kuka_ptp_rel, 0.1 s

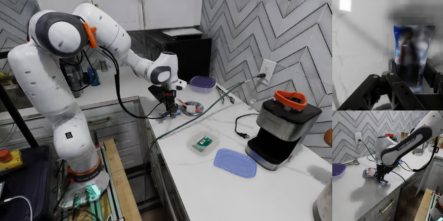R joints 3 -5 11 -138 1 136 12, 472 123 23, 0 0 -100, -3 100 0, 44. Camera 116 -560 583, 36 74 -58, 89 -45 -2

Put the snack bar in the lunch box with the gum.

PTP_REL {A1 -0.36, A2 -1.31, A3 -0.27, A4 0.16, A5 0.31, A6 -1.47, A7 -0.82}
GRIP(4.0)
